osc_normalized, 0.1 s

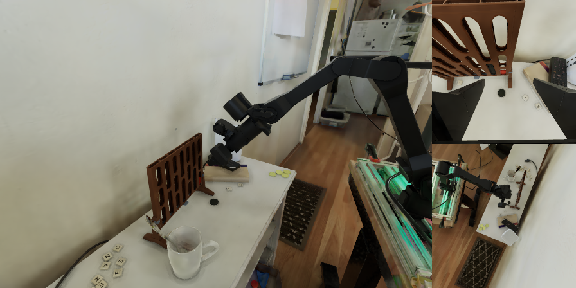R 543 -24 174, 67 -5 -74, -9 -100 -1, 86. Camera 330 565 502, 32 -86 -41, -94 -35 1

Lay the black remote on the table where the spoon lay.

[-0.012, -0.276, -0.118, 0.009, 0.048, -0.134, -1.00]
